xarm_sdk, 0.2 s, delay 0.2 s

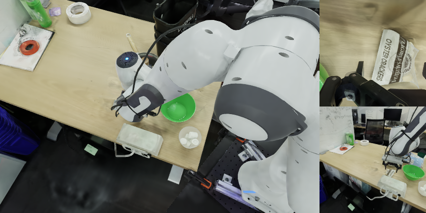R 550 74 36, -1 -2 -100, 90 44 -2, 89. Camera 212 314 865, 30 -33 -90, -75 -67 -1
arm.set_servo_cartesian([549.7, 74.5, 36.2, -179.0, 0.8, 116.0])
arm.set_gripper_position(850)

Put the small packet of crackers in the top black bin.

arm.set_servo_cartesian([557.2, 77.8, 12.4, -180.1, -0.2, 115.3])
